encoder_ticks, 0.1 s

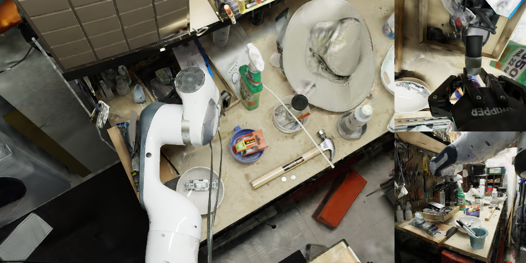R joints -126 -70 94 -93 58 102 125, 655 -97 97, -4 -23 -97, 31 -93 21, 38. Camera 328 157 1273, 26 -15 -95, -49 -87 0
611,1250,3118,989,2708,3206,3475,38

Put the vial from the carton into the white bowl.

718,1301,3098,844,2725,3243,3335,0
